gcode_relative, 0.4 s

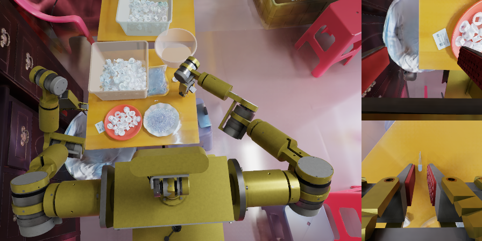R 559 -78 17, 7 8 -99, -77 64 -1, 16. L 402 446 182, -3 2 -100, 2 -100 -2, 83. Camera -41 -17 1286, 33 -2 -94, -6 -100 0

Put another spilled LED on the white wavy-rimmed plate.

T1 G91 G1 X1.2 Y0.5 Z0.9 A0.5 B-0.1 C0.5 S4.0
